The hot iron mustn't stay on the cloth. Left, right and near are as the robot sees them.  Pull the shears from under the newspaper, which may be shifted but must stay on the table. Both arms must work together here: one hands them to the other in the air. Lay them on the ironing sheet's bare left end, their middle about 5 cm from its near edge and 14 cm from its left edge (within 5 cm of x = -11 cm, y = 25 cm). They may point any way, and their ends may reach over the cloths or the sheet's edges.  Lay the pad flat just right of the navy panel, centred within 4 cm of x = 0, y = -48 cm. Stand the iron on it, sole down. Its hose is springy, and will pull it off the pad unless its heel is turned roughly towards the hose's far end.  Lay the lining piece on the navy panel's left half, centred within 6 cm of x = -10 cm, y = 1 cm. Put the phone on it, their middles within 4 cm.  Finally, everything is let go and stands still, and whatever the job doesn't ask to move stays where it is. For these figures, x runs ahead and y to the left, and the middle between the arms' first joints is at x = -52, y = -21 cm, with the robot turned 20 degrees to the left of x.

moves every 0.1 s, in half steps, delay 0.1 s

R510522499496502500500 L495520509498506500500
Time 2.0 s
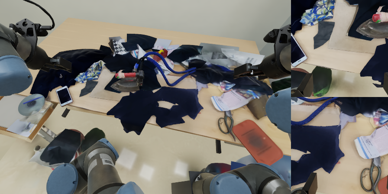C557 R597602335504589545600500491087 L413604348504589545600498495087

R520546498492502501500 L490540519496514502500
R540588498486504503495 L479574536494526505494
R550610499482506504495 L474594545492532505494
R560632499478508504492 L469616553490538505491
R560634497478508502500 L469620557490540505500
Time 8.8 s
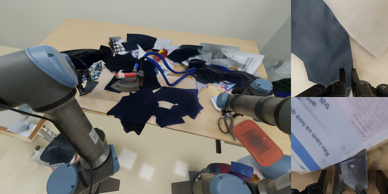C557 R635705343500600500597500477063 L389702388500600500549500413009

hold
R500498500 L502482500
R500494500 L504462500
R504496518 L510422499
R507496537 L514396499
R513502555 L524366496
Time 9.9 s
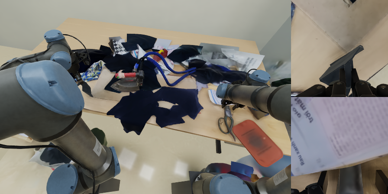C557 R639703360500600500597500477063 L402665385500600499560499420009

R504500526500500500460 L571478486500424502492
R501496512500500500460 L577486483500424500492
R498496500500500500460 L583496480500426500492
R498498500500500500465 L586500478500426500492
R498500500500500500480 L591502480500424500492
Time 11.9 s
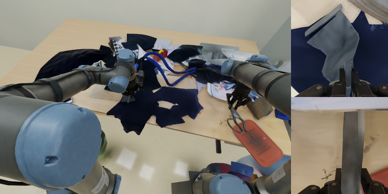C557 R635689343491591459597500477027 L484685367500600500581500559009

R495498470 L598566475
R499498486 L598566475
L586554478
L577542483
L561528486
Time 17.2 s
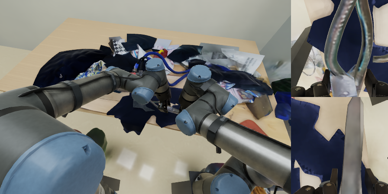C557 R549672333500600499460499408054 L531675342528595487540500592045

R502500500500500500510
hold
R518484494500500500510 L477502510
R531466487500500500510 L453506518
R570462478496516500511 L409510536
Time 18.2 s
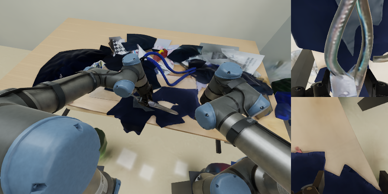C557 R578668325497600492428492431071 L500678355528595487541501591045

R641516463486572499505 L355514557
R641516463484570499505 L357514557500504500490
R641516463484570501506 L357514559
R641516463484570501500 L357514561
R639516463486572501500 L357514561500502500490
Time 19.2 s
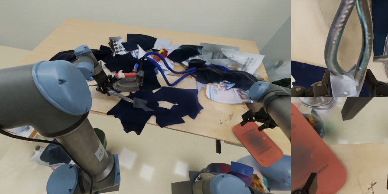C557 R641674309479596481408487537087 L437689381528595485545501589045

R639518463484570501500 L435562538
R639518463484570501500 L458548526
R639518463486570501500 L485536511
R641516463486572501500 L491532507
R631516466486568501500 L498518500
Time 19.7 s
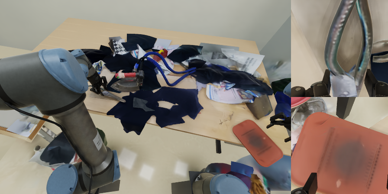C557 R673677301469594486442493581087 L428700387528595485545501589045

R626516469486564501500 L498510498
R594514475490548501500
R573510481492536501500
R531506489496518502500
R514504495498508500500
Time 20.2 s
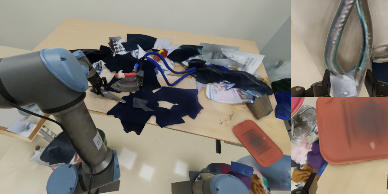C557 R694680296464593491475500597087 L428701387528595485545501589045

hold
hold
hold
hold
R500522500503500490500 L502500500500500500515
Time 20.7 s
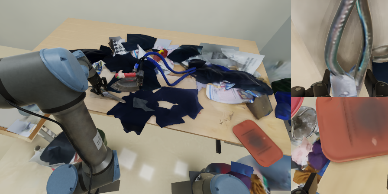C557 R694680296464593491475500597087 L427701387528595485545501589045

R500542500506502477500 L502502500500500500515
R498578498510504459500 L502502500500500500515
R498596500511504447500 L502502500500500500508
R498602498510502453500 L496484502
R498588500509502465500 L492468505
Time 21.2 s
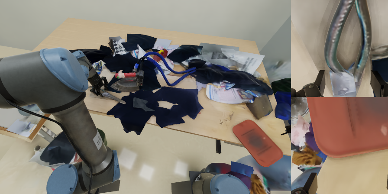C557 R693697296493600498477500597087 L428701387528595485545501589060

R500564498505502484500 L483440510
R496550498501500494500 L477426512
R486526495 L439420510506508503507
R473514494 L408424504512516505507
R457504486502510500500 L369456494519526506511
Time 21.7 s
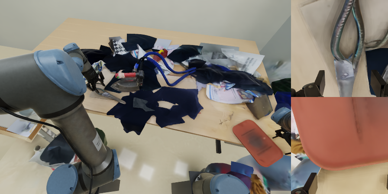C557 R691706295500600500477500597087 L415685388526596487550498586067

R452502482506520499500 L358484485521530508505
R442504479510530501500 L349510477521532508509
R438506481512530503500 L351510477521534510505
R432506482514532503500 L350512479523534508515
R432504484514530501500 L350510479523534510511
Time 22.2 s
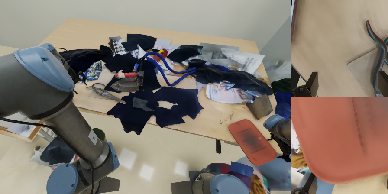C557 R679707291499600507497493600087 L386686384518598497569490572077

R433502488510530499500 L358510479521532508510
R433502492504530500500 L368510480519530508500
R432500498500530500500 L396510483514522505500
R430500502500530500500 L423508489510516503500
R430500506500530500500 L463504495504508502500
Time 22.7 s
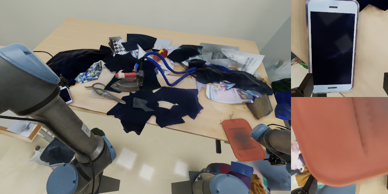C557 R664707289502599511520489597087 L359689380514599507583485554087

R430500508500530500500 L482500500
R433500512500528500500
R433500516500528500500
R436500520500526500500
R500500500500500500500 L500500500
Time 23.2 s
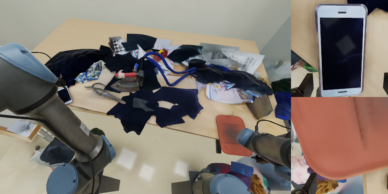C557 R654707290504599510535489593087 L357689380513599507584485553087

R500500500
R549498486500484500500
hold
hold
hold
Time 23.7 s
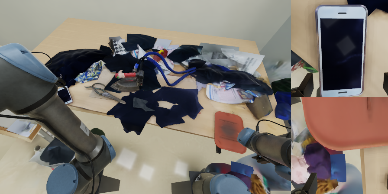C557 R654707291504599511535489593087 L357689380513599508584485553087

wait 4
R500502500
hold
R500504500
hold
hold
R500502498
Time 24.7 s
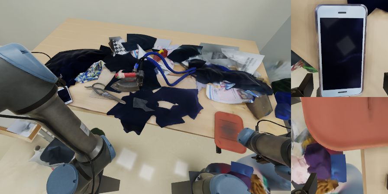C557 R654707291504599510535489593087 L357689380513599508584485553087

R500504498
hold
R498502500
R498502500
hold
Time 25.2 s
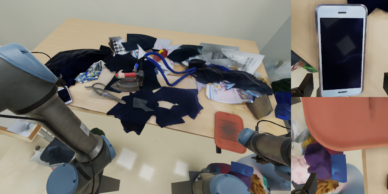C557 R653708290504599510535489593087 L357689380513599508584485553087

R500502502
R500502502
R500504500
R500500500
hold
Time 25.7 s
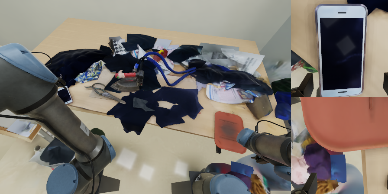C557 R654708291504599511535488593087 L357689380513599508584485553087

R500498498
hold
hold
hold
hold
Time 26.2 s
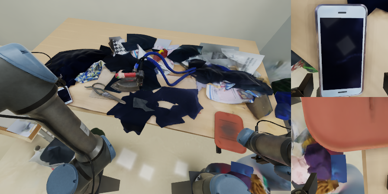C557 R654708290504599510535489593087 L357689380513599508584485553087

R500496500 L495522507
R500494500 L491544513
R484494503496510500500 L489566517
R469496509494518503500 L491570515
R457498512492522503500 L495560509
R459498510494518503500 L500548504
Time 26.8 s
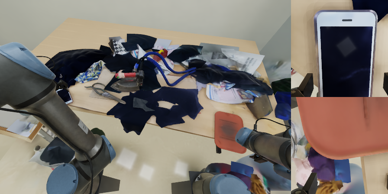C557 R649707292503600507543492590087 L355701383513599508584485553087

R463500511496510502500 L506528503
R467500513498506502500 L511516507498502502500
R464502519500508500500 L506510503493502511500
R458502522500514500500 L502512502489500517500
R454502524500516500500 L496512498488500519500
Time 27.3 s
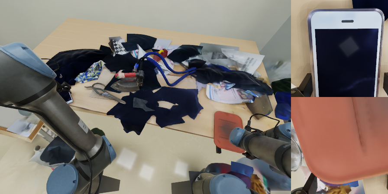C557 R641707295503600505551494586087 L356704383508600504585491552087

R456500526500516500500 L498510498489500517500
R456500528498516502500 L498506498493500511478
R459500530496518502500 L498500502496500504478
R459498530494516505500 L498500500500500500479
R459498532494516503500 L498498500500500500482
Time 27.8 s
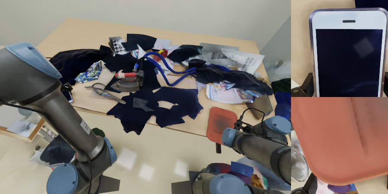C557 R631707302502600503562496578087 L356705383500600499585500553083

R463498533496514504500 L498498502500500500482
R465498533496514502500 L498494500500500500482
R469498531498512502500 L498494502
R470500529498512502500
R484500518500508502500
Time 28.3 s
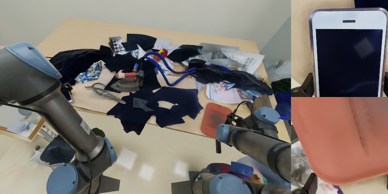C557 R624706308501600501570499572087 L356704383500600499585500553083

R493500509
hold
hold
R507486491 L504482500
R515472485 L510466499
R509438491 L534436495
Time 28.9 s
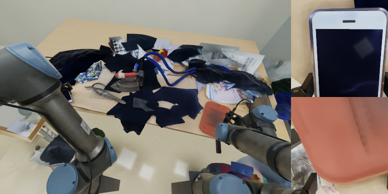C557 R624704308500600500571499571087 L357702383500600499585500553083

R498416502 L554420493
R505388516502496504500 L593416488500494500490
R518380518505494508500 L617426483500486500490
R556388525514486521500 L643456479500478500490
R581404525523480532500 L647478479500472500490
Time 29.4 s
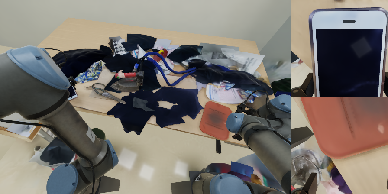C557 R630679311492600505567501575087 L381686380500600500580500560083

R605418527528474540500 L651500478500470498490
R605422527526474540500 L649502479500470500490
R609424526526474540500 L651504478500472500490
R609424526526474540500 L653504478500472500490
R598430523523476536500 L651502478500470500490
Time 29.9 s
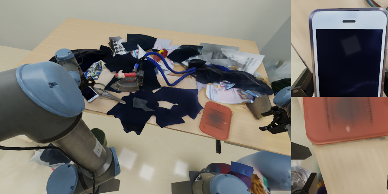C557 R652663317462591519551503586087 L411686375500600500566500575083

R593434524521478534500 L653502478500470500490
R568452516516484525500 L651502478500470500490
R553464513514488519500 L651504478500470500490
R524486504507494509500 L651504478500470500490
R512494503503498506500 L651504478500470500490
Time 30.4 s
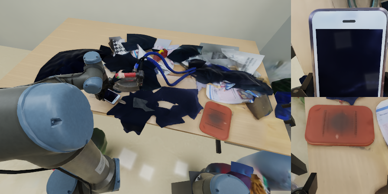C557 R667652321444579524539500592087 L445686371500600500546500589083

L649506479498472500490
L649504481500472500490
L651512478498470500490
L648520477500468500490
L629544480500480500490
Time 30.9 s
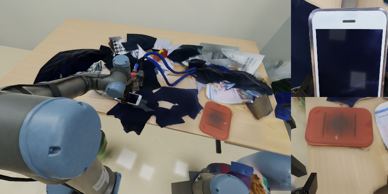C557 R667652321443579524540500592087 L479688366500600499524501597083

L611560482500492500490
L571562488
L547550492
L518536496
L508534495
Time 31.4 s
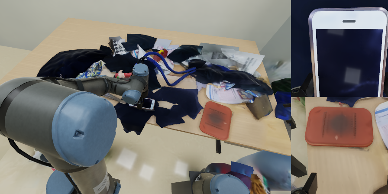C557 R667652321443579524540500592087 L495699363500600500521500598083

L500520498
L500512498
hold
hold
hold
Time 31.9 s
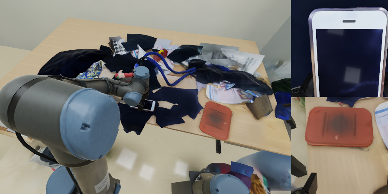C557 R667652321443579524540500592087 L495701363500600500521500598083

hold
hold
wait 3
L500502500500500500514
hold
hold
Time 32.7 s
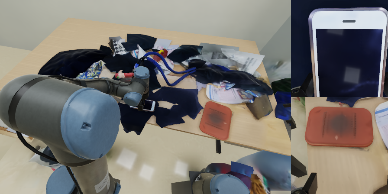C557 R667652321443579524540500592087 L495702363500600499521501598087

hold
L500482500
L500464500
L499440506
L495428512
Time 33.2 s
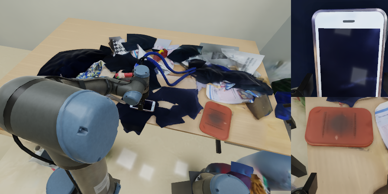C557 R667652321443579524540500592087 L495697363500600499521501598087

L492402521
L488382527
L485366539
L482366546
L472382569502494500495
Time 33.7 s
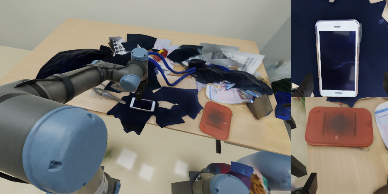C557 R667652321443579524540500592087 L493672369500600499521501598087

L466398587502488500495
L458434612500476500485
L455460623500470500490
L455488623500470500480
L458496614500474500490
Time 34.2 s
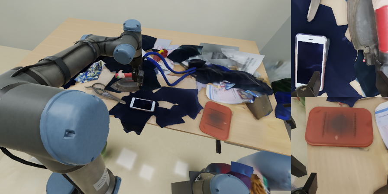C557 R667652321443579524540500592087 L484657393500600500504500600071

L468504587498482500490
L476504564500486500500
L487502531500494500500
L493500515
hold
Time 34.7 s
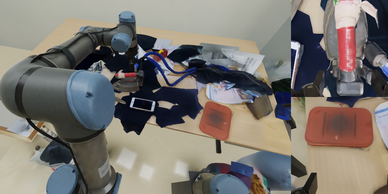C557 R667652321443579524540500592087 L479658406500600499494501600061

hold
hold
L492516501500496500500
L486532501
L480562500500492500500
L480576500500492500500
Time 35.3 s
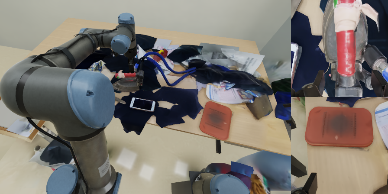C557 R667652321443579524540500592087 L477663406500600500492500600061

L486578499500494500500
L494568499
L500552498
L500542498
L500524498500500500460
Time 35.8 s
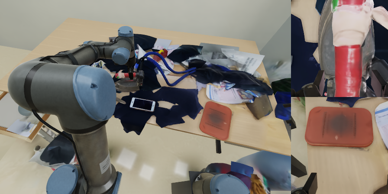C557 R667652321443579524540500592087 L475677406500600500490500599061

L500514498500500500460
L500504498500500500460
L500500498498500500467
L500500498498500500477
L500500498498500500477
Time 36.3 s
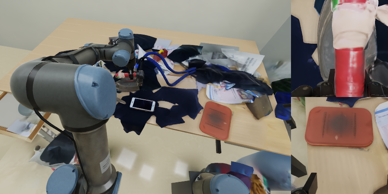C557 R667652321443579524540500592087 L475678406500600499490501599033

L500502500500500500477
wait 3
L504482498
L506462497
L523432490500498500490
L537408491504496500490
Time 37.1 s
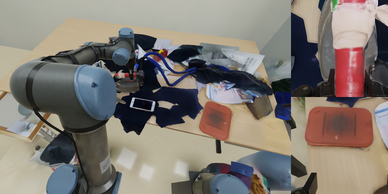C557 R667652321443579524540500592087 L476674405500600498489502599033

L572418473504474500490
L595438465502456500490
L622468451502438500490
L628478450502438500490
L633490444502436500490
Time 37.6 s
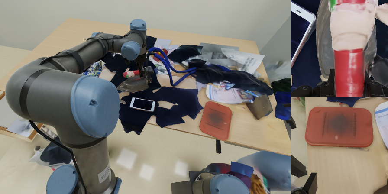C557 R667652321443579524540500592087 L497664396500600499457501590033

L634490446502436500490
L635494444502436500490
L636492446502436500490
L636492446500440498490
L636494446500442498490
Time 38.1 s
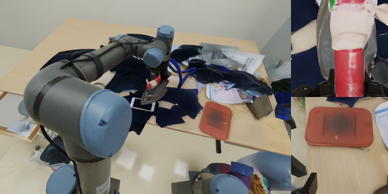C557 R667652321443579524540500592087 L530663382500600499417501555033

L635494444498442498490
L635494444500442498490
L635492444500442498490
L635494444500442496490
L635494444498446496490
